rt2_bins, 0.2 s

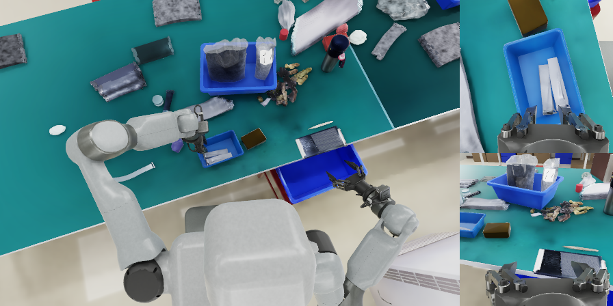R 304 -437 196, 75 35 -56, 42 -91 -1, 89. L 461 74 109, 1 -22 -98, -100 -3 0, 37. Camera 55 -4 1326, 29 -2 -96, -9 -100 -1

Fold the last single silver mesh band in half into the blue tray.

0 128 128 128 128 128 128 0 123 154 128 129 128 78 146
